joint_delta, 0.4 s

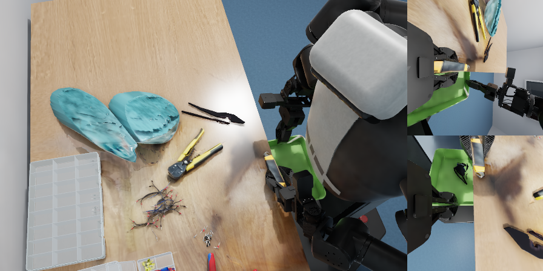R joints 63 -2 -11 -135 -6 56 23, 27 -221 -57, 21 27 -94, -1 -96 -27, 2. L joints 28 30 -40 -115 -19 9 -34, 98 -95 13, 7 -86 -51, -100 -8 -1, 31. Camera 415 264 1102, -10 -44 -89, -98 22 0

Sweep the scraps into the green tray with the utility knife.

R500500500500500500500498 L516509496474494516498469
